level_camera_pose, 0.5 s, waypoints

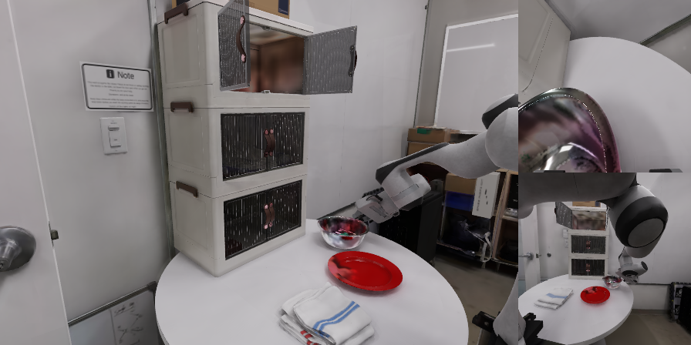R 411 449 1090, -72 63 29, 67 52 53, 43. Camera 532, 0 23 97, 100 1 0
R603612522428563529567552553043

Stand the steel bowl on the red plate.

R601615523428563529567552553043
